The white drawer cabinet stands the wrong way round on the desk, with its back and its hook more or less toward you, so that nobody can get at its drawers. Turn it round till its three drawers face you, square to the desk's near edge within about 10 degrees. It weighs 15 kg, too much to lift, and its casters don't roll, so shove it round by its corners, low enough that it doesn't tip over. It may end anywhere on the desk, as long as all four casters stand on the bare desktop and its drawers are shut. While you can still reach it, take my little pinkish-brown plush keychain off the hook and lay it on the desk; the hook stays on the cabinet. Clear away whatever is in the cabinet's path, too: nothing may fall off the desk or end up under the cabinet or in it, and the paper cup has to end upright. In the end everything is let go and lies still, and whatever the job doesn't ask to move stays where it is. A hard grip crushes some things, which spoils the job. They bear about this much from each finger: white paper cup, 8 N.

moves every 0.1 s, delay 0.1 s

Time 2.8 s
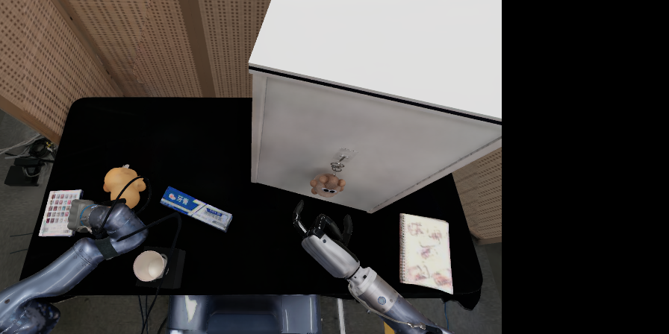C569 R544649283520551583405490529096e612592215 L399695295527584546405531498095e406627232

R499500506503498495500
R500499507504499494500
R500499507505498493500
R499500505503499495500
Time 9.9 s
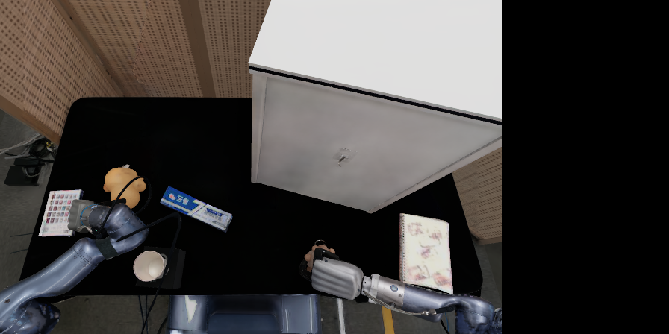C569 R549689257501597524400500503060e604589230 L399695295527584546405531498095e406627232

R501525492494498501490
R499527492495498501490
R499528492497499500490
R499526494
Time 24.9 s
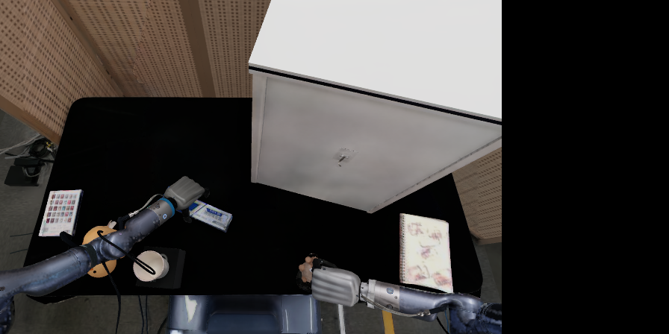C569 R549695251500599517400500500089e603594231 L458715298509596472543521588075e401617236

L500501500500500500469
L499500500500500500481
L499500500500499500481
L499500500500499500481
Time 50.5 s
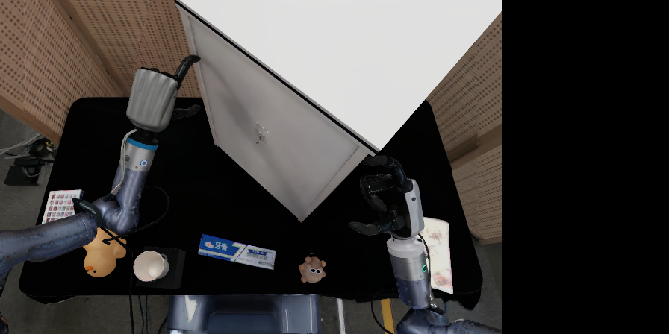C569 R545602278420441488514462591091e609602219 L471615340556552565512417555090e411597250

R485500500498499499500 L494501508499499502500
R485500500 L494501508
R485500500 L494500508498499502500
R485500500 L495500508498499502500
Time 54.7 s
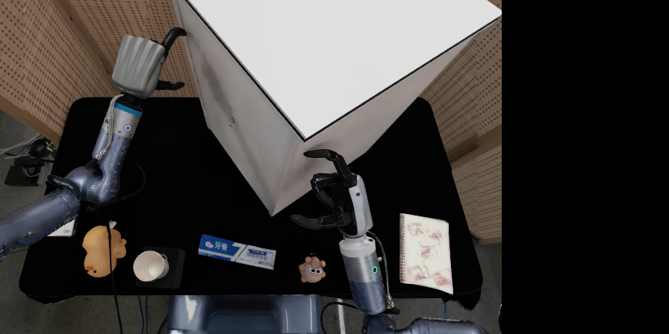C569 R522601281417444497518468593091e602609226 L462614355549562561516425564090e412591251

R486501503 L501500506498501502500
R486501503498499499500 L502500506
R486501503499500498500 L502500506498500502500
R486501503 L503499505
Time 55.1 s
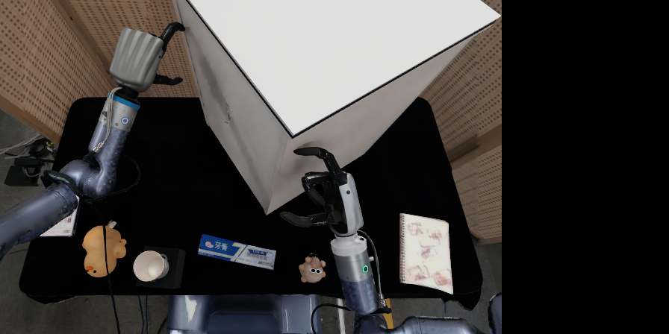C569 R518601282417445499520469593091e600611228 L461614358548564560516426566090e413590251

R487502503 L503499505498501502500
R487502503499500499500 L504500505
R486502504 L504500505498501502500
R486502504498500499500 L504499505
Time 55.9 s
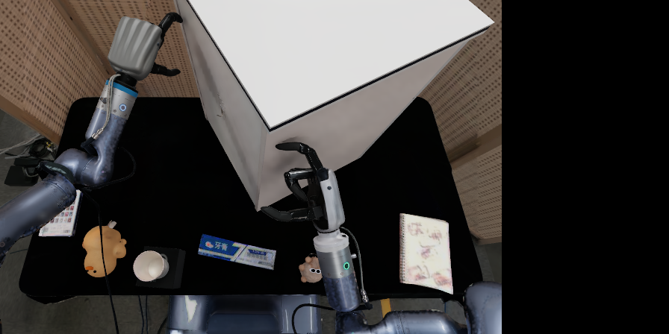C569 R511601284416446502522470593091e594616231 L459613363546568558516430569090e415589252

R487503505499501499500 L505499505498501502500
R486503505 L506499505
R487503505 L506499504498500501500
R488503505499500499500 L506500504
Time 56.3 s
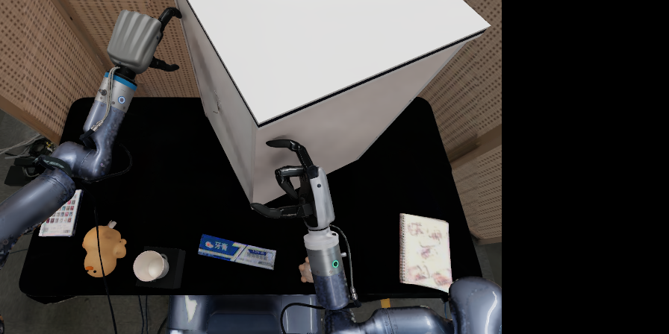C569 R507601285416446503523469592091e591619232 L459613366544570557516432571090e416588253

R491504504 L507500502
R491504503498500498500 L507500501499501502500
R490504504 L507500502
R490504504498500499500 L507500502
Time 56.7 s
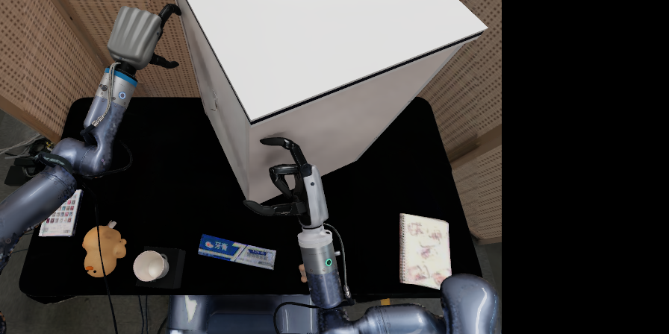C569 R505601286416446505524470592091e588620234 L458612367543571556515433573090e417588253

R490504504 L507500502499501501500
R490504504499501499500 L507500502
R492504503 L507500501
R494504502 L507501499
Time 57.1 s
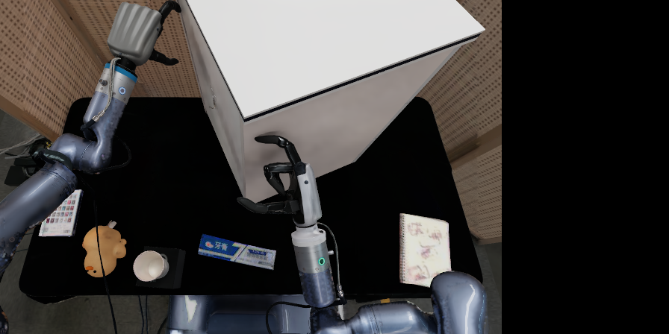C569 R503601287416446506526470592091e586622234 L458612369543571555515434574090e418588253

R496504502 L508501498
R496504502 L508501498
R496504502 L507501498
R496504502 L507501498
R496504501 L507501498
R496504501 L507501498
R496504502 L508501498
R496504502 L508501498
R496504501 L507501498
R496504501 L507501498
R496504502 L507501498
R499504493 L499501494
R503504485 L491501491
R516504484 L487504482502503501500
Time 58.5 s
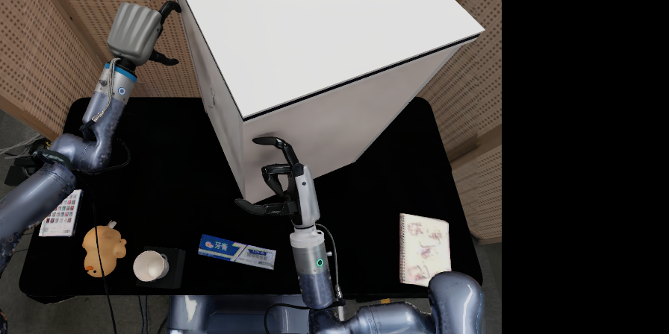C569 R502602285415447506525470592091e586622234 L458612368544571555515434573090e417587253

R526504489501501499500 L484507475504503501500
R541507500504503497500 L496509460508505500500
R551509509505504496500 L506509449511506499500
R557511516505506494500 L515508444511506497500
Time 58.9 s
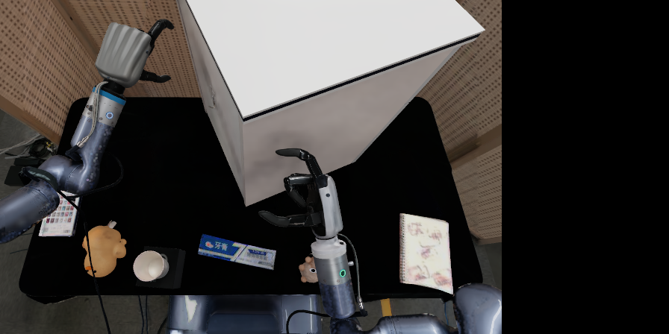C569 R514603283415447505526468591091e594618229 L456614355546566559520428566090e409587250

R556510517505504494500 L517504445511506497500
R555509518504504493500 L520502445511505497500
R555508520503504492500 L522503445510504498500
R555506520502504493500 L524502445508504497500
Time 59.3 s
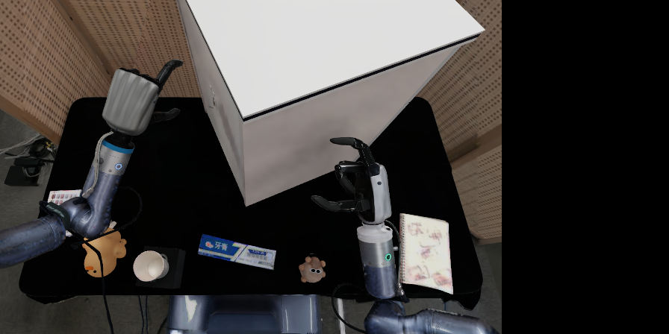C569 R536606290413452506528461588091e604607224 L463614334552555566521417552090e404592247

R555505520502504493500 L524500445508504496500
R555503520501504492500 L524499444508504496500
R556503521500504492500 L524498444507503496500
R556501520500504492500 L524496445506503496500
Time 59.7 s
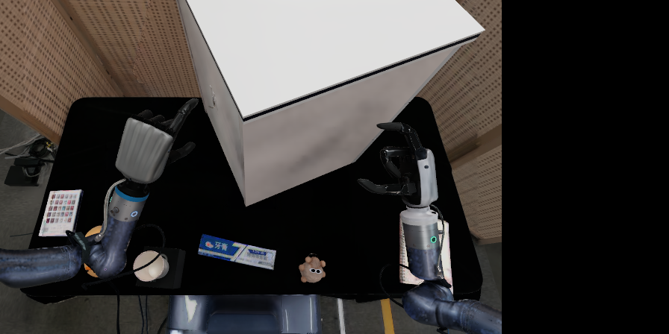C569 R558608299409459509528457586091e608599222 L473613312555544571520411540090e404599246

R555500520499504492500 L525495445506503496500
R555498522499505492500 L529493448505502496500
R554498523498505491500 L533492450504502496500e514533495
R546496530497504491500 L541491463501500497500e523533496
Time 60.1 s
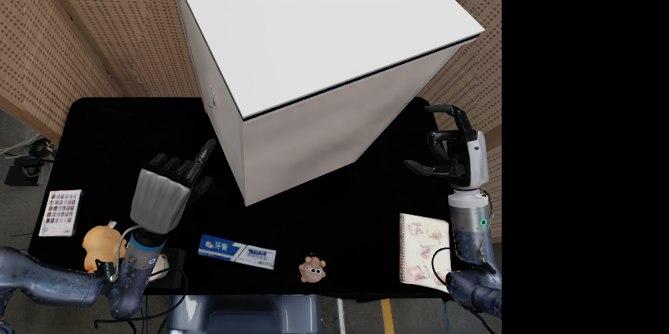C569 R580607308407467514528456585091e609596222 L484611292557535574517407531090e410609246

R540494536497504490500 L547491476499496498500
R520493544497502490500 L549494494494493499500
R503494550496500489500 L546497508489492499500
R486493546496498491500 L536501513487492499500
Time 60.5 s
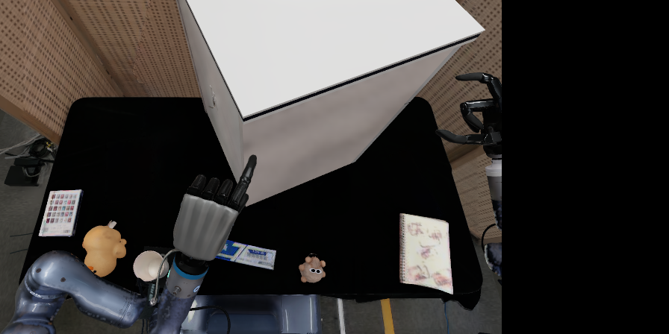C569 R593604324404479518526456586091e605597228 L501608287550538578513408536090e423620246

R482493540497498491500 L530503511487493500500
R483496520498498495500 L515502509492497500500
R486501504500500497500 L504500508
R492500496 L497500508e498489507
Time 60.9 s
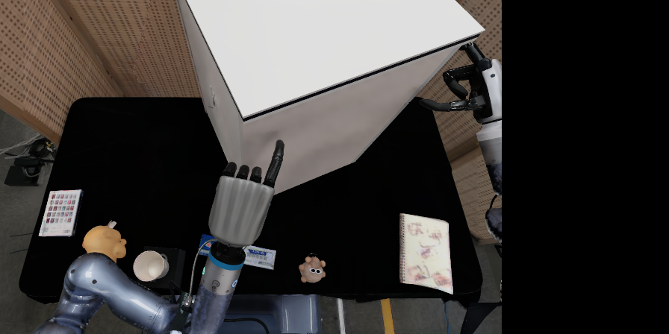C569 R586602336402490517520456588091e598598236 L510609291544548576509414550090e435623246

R496498496 L497500507e500488507
R497498497 L498499504
R498499498 L498499503
R497499498 L498500503
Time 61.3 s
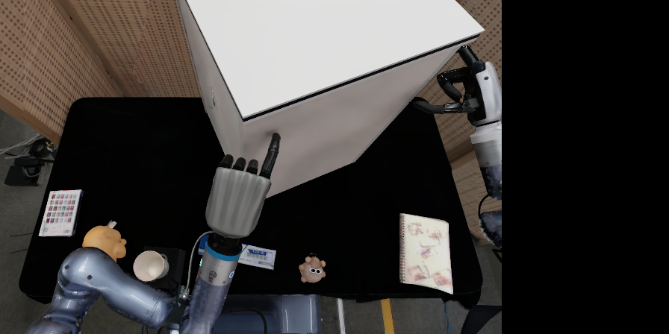C569 R584602335402489517520457588091e601594235 L509609294544548576509414550090e434619248

R495499498 L498500503
R494499497500498500500 L497501503500499500500e502494503
R493499497 L497501503e503494503
R492500497 L496501504
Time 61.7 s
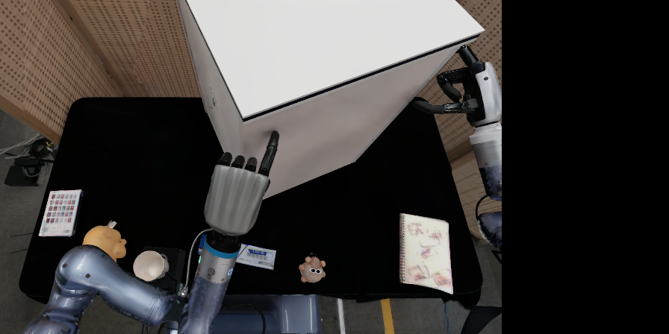C569 R584602335402488518521457588091e601592234 L508608295544548576508414550090e434618248

R491500496501497499500 L495501505500498501500
R491499496501497499500 L495501504
R491499496501497499500 L495501504
R491499497501497499500 L495501504
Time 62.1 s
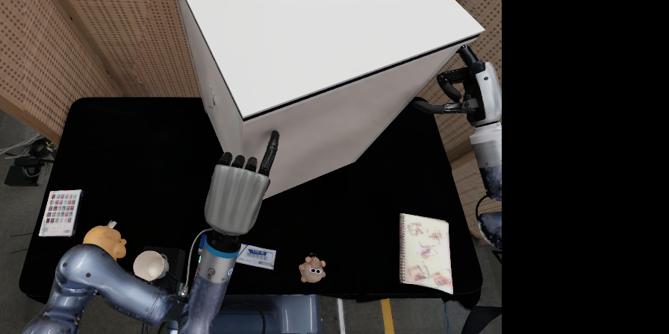C569 R584602335402489518521457588091e601592234 L508608295544548576509414550090e435618249

R491499497501497499500 L495501504
R491499496501497500500 L495501504
R491499496 L495501504
R491499497 L495501504
R491499497501497499500 L495501504
R491499496501497499500 L495501504
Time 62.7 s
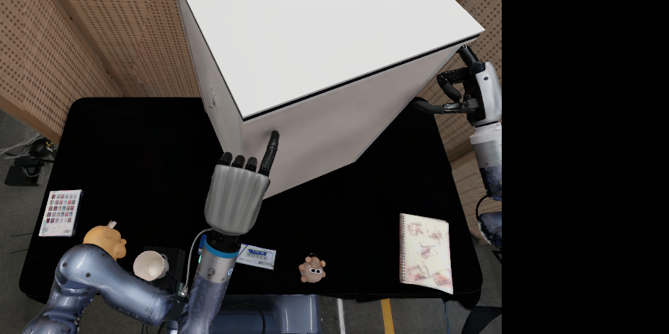C569 R584602335402489518521457588091e601592234 L508608295544548576509414550090e434617249

R491499496 L495501504
R491499497 L495501504
R491499497 L495501504
R491499496 L495501504
R491499496 L495501504
R491499497 L495501504
R490497497502497500500 L493500505500498500500
R488495497502496500500 L490499507501497499500
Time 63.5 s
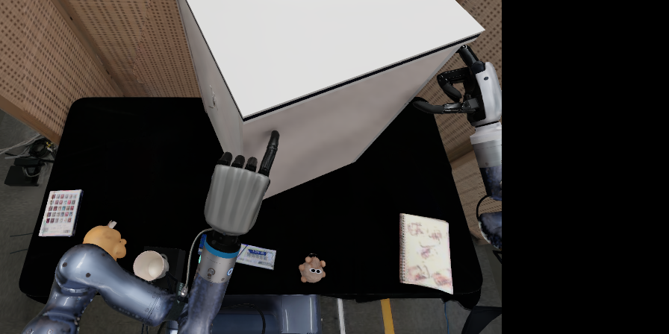C569 R584602335402489518521457588091e601592234 L508608295544548576509414550090e434617249

R487493498502496500500 L488498508501496499500
R486491498503495500500 L486498508501495499500
R486491496503495500500 L485497508501495499500
R486493494503495500500 L484497509501495498500
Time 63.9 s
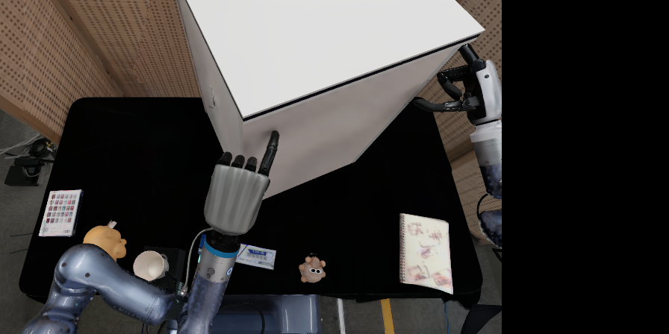C569 R584601336402488517521457588091e601593235 L508608295544548576509414549090e434617249

R485494492502494500500 L483497508501495498500
R485494490502494499500 L482497508501495498500
R485494488503494498500 L480497508502495498500
R485494487503493499500 L480497507502495498500
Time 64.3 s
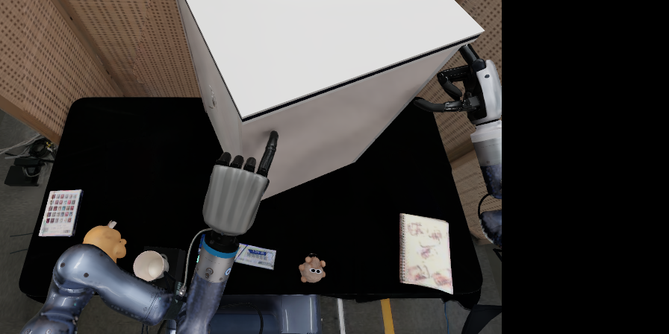C569 R583601335402488517520457588092e601592235 L508608295545547576509413549090e433618249

R484494486503492499500 L479497507502494497500
R485494486503493499500 L479497507501495497500
R484494485503493499500 L479497507501495497500
R484494485502492499500 L479497507502495497500
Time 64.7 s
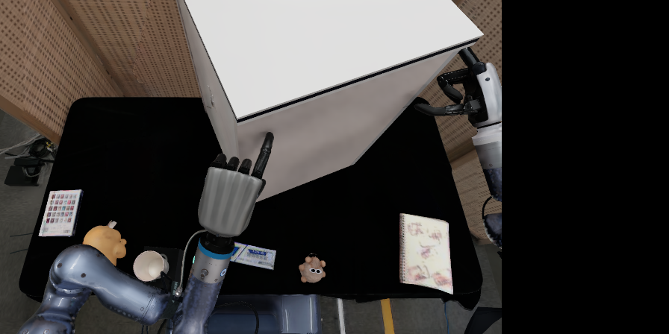C569 R583601333402488514518457589093e602592234 L506609294546546576508413548090e432618248

R484494485502492499500 L479497508502494497500
R484494485503493498500 L479497508502494498500
R484494485503493499500 L479497508502495497500
R484494484503492499500 L479497508502495497500
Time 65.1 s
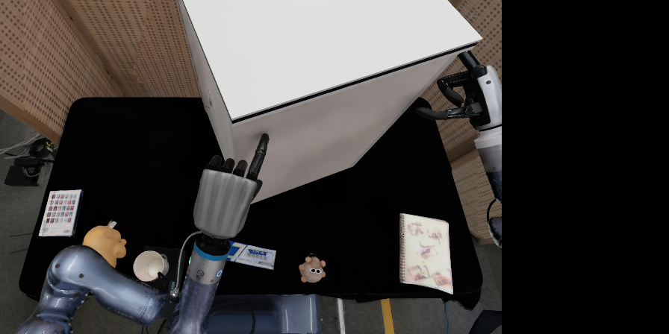C569 R582601330401489512515458589094e602591233 L504609294547544577507412547090e431618248

R484494485503492499500 L479497508501494498500
R484494484503492499500 L479497507501494498500
R483494483502492499500 L478497507501495497500
R483494483502492499500 L479497507502495497500
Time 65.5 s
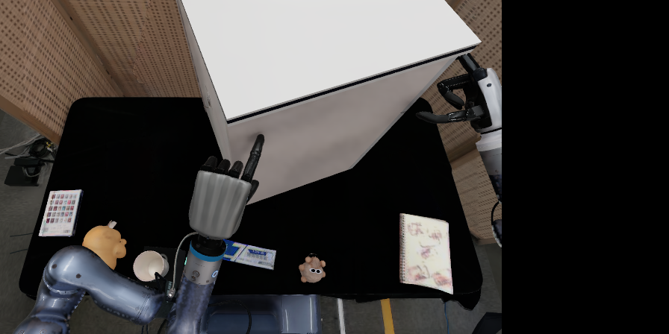C569 R582601328401489509513458590095e603590233 L503609294547543577507411546090e429618248

R483495483503491499500 L479497508502495497500e490505496
R483495483503491500500 L479497507501495497500e490505495
R483495484503492499500 L480497507501495497500
R483495484502492500500 L481497507501495498500
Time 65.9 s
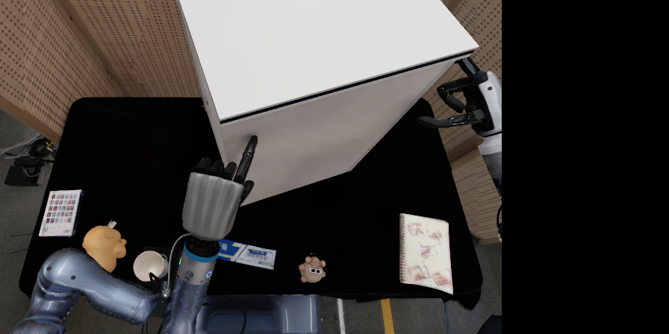C569 R581600326401490506510458590095e603590232 L500609293548541577505411545090e427619247

R483495483502492500500 L481497507501495498500
R482495482503491499500 L480497507501495498500
R482495482503491499500 L480497507501495497500
R482496482503491499500 L480498507501495497500
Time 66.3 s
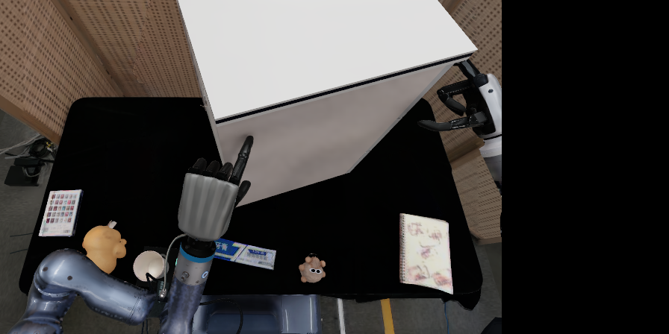C569 R581600324401490504507459591095e604589231 L499609293548541577505410544090e425620246

R481496482502491500500 L481498507502495498500
R481496482502491500500 L481498507502495498500e490504495
R481496482502491500500 L481498506501495498500e489505495
R481496483503491500500 L482498506501496498500
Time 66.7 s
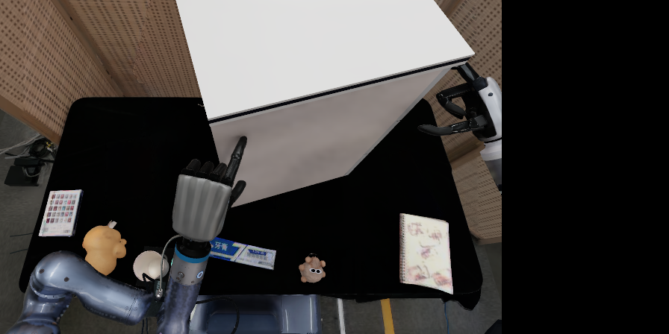C569 R580600321401490501505459591096e604588231 L496609293548539578504410543090e423620245

R482496483503492500500 L483498506501496498500
R482496483503492500500 L483498506501496498500
R481496482502491500500 L483498506501496498500
R481496482502491500500 L483498506501496498500
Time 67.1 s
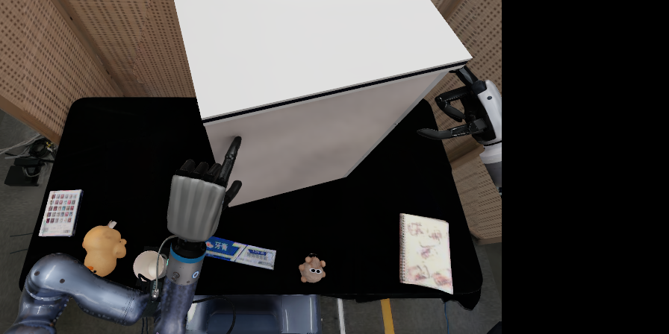C569 R579600319401490499503459591096e605588230 L494609293549538578503409542090e421621244

R481497481503491500500 L482498506501495498500
R481497481503491500500 L482498506500495498500
R480497481503491500500 L482498505500496498500
R500500500500500500500 L500500500500500500500
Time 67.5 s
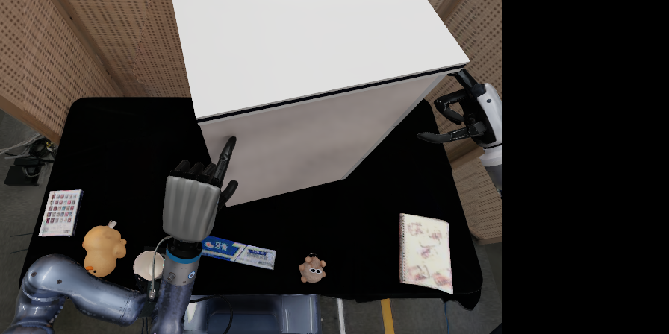C569 R578600318401489497501459591096e605588230 L492609293549537579502409542090e420621244

R500500500 L500500500
R501499504
R501500503
Re499503502
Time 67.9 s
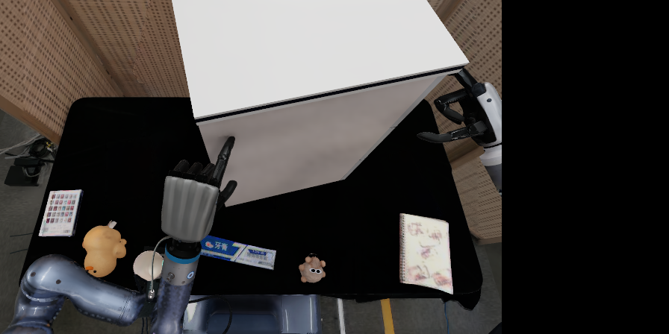C569 R578600318401489496501459591096e605588230 L492609293549537579501409542090e420621244

hold
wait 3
L499502501
R500500500500499499500 L498503501499500500500
R497498499 L495501503499498499500
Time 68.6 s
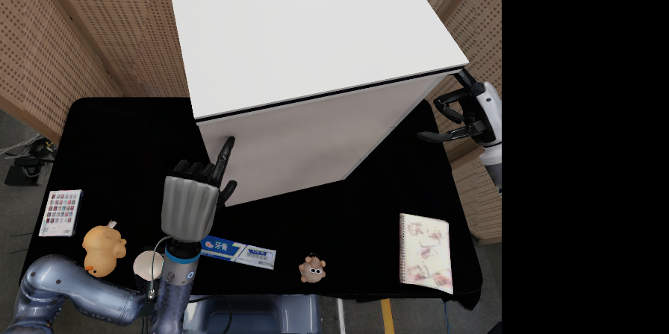C569 R578600318401490496500458591096e604589231 L492609293549537579501409542090e420621244

R493497498501498499500 L492500505499497499500
R492495497501496500500 L490499506500496499500
R490494496502496500500 L487498508500496499500
R488495494503496500500 L486498508500495499500
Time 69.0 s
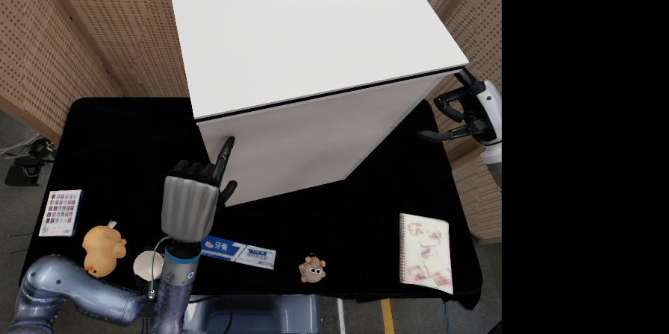C569 R578600318401491495500458591096e604589231 L492609293549537579501409542090e420621244

R487494493502495501500 L484498509501495498500
R486495491502494501500 L483498508501495498500
R486495490502494501500 L482498508500494499500
R500500500500500500500 L500500500500500500500
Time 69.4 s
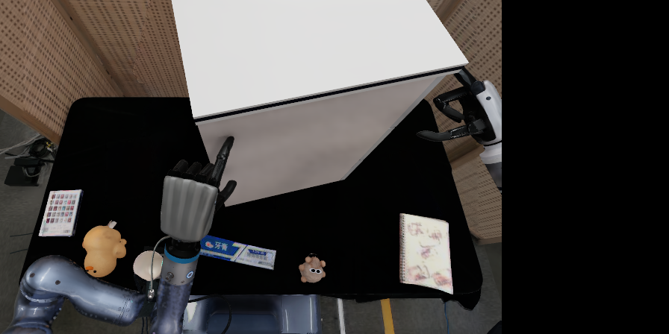C569 R578600318401490495500458591096e604589231 L492609293549537579501409542090e419621244

L500500500500500500500
L498500501
R498499499 L498500501
R498499499 L498500501
